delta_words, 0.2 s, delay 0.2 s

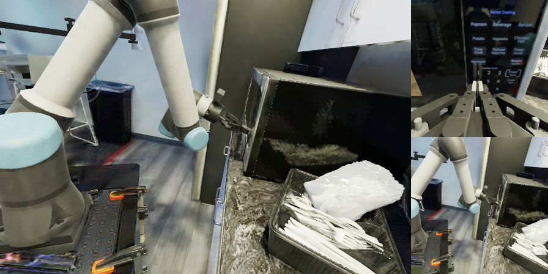R 175 235 623, 92 34 -17, -18 -1 -98, 1. Camera 382, 5 41 91, 99 -12 0

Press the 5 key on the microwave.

R left 8 near 1 tipaway 0 close 1
